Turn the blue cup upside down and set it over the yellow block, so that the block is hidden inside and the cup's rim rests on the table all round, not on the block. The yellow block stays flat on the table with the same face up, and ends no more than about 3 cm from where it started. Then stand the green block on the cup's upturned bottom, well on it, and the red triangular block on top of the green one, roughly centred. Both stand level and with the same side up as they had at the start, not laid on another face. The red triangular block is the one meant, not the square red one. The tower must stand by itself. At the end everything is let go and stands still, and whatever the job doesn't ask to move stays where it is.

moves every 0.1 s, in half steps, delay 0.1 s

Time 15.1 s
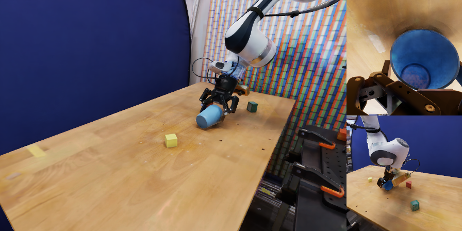C525 R538578411459584463567500426089e630437395

R501498504533498467500
R501496506541498464500
R503494508543498461500
R503494508543498461500
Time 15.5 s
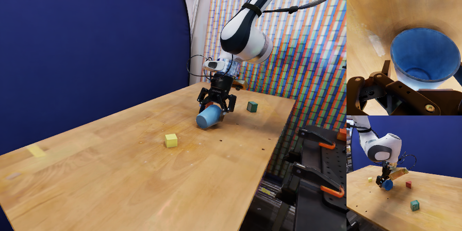C525 R537579411475593474567497426089e618431386

R505496507543498463500
R507500507541498464500
R509506503539498464500
R510510502537498462500
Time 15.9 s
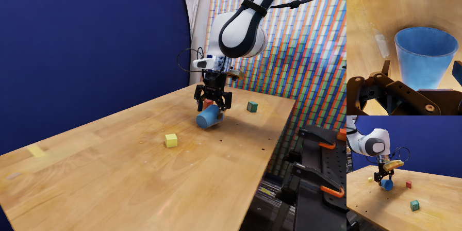C525 R537576412495600495566500425089e605427372

R510514502536496460500
R507516507536496458500
R505518509536496458500
R504522512536496458500
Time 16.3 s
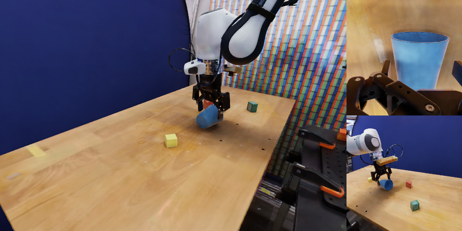C525 R538575411514598513566500425089e597426362

R500530514536496458500
R498536514536496458500
R496540517536496458500
R497542519538494456500
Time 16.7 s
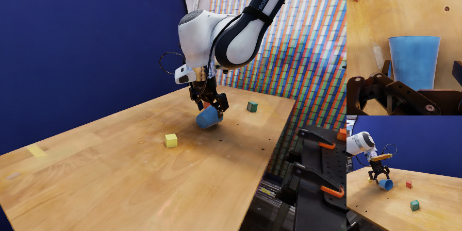C525 R539573410533590529566500425089e590428355

R495542519536494458500
R493544519535494460500
R493542521529494467500
R493542521522492472500
